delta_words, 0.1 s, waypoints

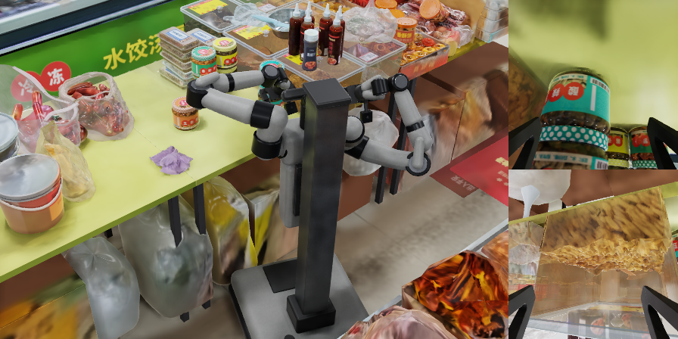R 367 1365 2147, -23 65 73, -96 0 -29, 89. L 82 1409 2188, -16 88 45, -89 7 -45, 89. Base. Camera 1515, 0 62 78, 100 0 0

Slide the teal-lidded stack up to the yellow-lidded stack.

R right 1 near 1 tipaway 0 close 1 L right 19 away 9 tipaway 2 cw 4 tipleft 4 open 1 B500500500
